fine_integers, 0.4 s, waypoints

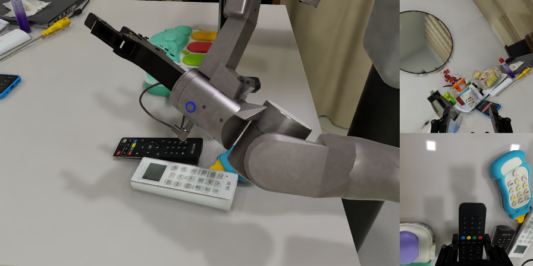R 338 90 92, 0 17 -99, -7 98 17, 39. L 492 173 210, 78 -58 23, -38 -73 -57, 61. Camera 339 627 417, 6 -77 -64, -100 -8 1
33758,9031,9185,-1129,31219,2644,3939,49184,17283,20991,15662,-11441,24550,6100

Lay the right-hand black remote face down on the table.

32517,5284,12155,-4987,29728,8327,0,43536,13885,19696,7052,-17278,25732,5996
